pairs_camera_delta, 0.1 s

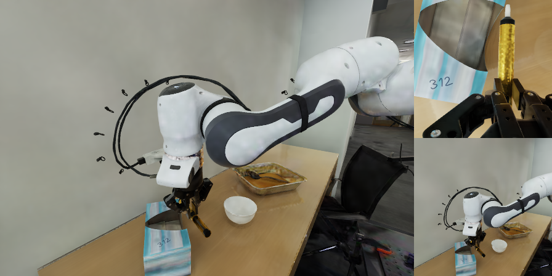R -44 206 496, 3 87 49, 84 -28 45, 19. Camera 475, 1 -97 -23

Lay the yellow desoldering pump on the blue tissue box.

position x=-40 y=+10 z=-27 rotation rx=+0.1 ry=-14.6 rz=-1.4 grip=-19
